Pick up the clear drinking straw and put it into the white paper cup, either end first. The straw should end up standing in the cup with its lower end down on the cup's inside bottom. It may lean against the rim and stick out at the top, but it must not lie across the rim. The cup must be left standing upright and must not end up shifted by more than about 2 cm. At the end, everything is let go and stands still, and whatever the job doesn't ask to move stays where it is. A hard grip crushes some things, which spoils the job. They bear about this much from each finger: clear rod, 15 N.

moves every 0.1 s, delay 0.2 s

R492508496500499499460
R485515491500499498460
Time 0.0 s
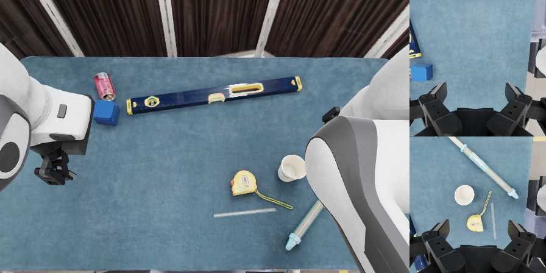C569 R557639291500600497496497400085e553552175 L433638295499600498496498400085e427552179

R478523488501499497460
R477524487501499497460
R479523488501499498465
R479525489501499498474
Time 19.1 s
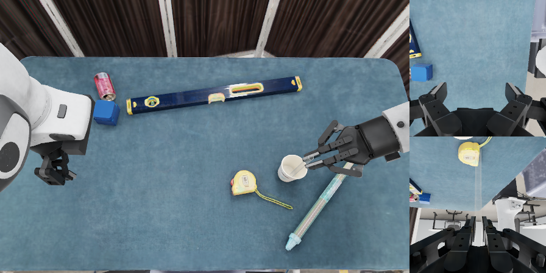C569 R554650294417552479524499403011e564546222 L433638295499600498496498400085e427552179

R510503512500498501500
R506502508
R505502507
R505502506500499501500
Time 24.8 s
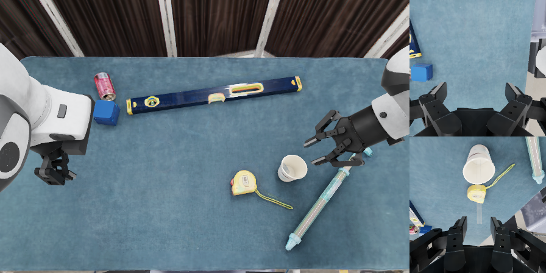C569 R561660302438577483527500404035e562545220 L433638295499600498496498400085e427552179

hold
hold
hold
hold
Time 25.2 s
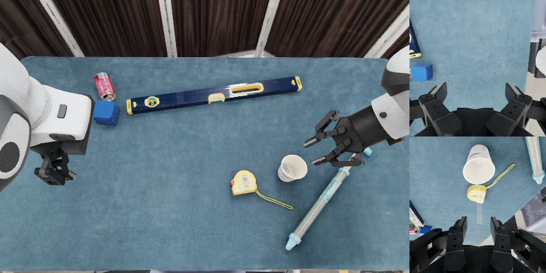C569 R561661302438577483527500404035e562545220 L433638295499600498496498400085e427552179

hold
hold
hold
hold
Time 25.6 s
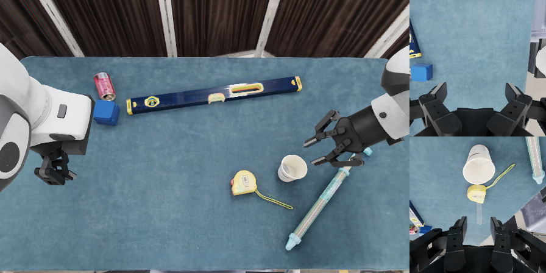C569 R561661302438577483527500404035e562545220 L433638295499600498496498400085e427552179

hold
hold
hold
hold
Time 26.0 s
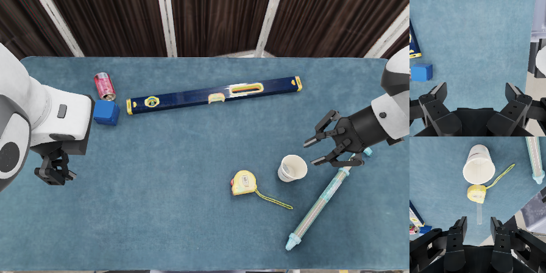C569 R561661302438577483527500404035e562545220 L433638295499600498496498400085e427552179

done
